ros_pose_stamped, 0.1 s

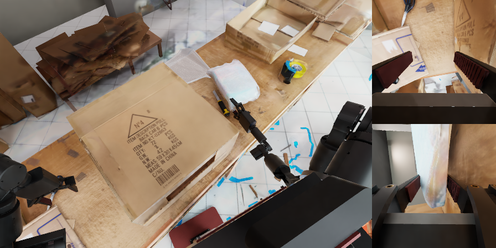R 574 -468 81, 99 -5 -15, -15 2 -99, 54. L 371 478 319, -1 1 -100, 5 -100 -1, 86. Camera 28 137 1110, 45 -23 -86, -46 -89 0
right_pose: {position: {x: 0.5739, y: -0.4681, z: 0.0814}, orientation: {x: -0.519, y: 0.554, z: -0.469, w: 0.451}}
right_gripper: {position: 0.0542}
left_pose: {position: {x: 0.3714, y: 0.4779, z: 0.3189}, orientation: {x: -1.000, y: -0.024, z: 0.004, w: 0.003}}
left_gripper: {position: 0.0856}

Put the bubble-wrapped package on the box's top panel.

right_pose: {position: {x: 0.5745, y: -0.4684, z: 0.0868}, orientation: {x: -0.519, y: 0.550, z: -0.469, w: 0.457}}
right_gripper: {position: 0.0137}
